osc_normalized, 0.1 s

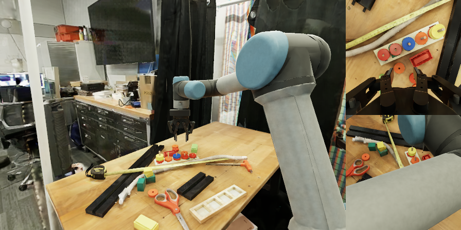R 654 -104 96, -3 4 -100, 79 61 0, 43. Camera 80 514 437, 69 -68 -25, -70 -71 -2

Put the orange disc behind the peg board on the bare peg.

[0.001, -0.003, 0.001, 0.000, 0.001, 0.006, -0.01]
